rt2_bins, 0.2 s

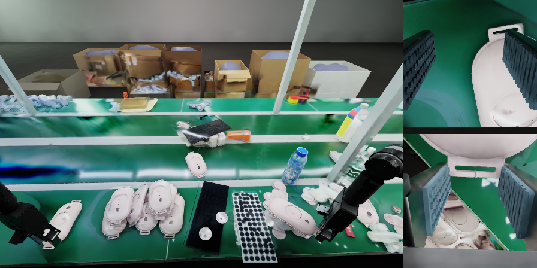R 392 -433 77, 0 -1 -100, 77 -64 1, 36. L 358 521 78, -2 1 -100, 15 99 1, 51. Base. Camera 107 0 736, 80 0 -61, 0 -100 1

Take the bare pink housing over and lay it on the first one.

0 128 156 146 128 128 141 194 131 101 149 128 127 101 95 128 128 128
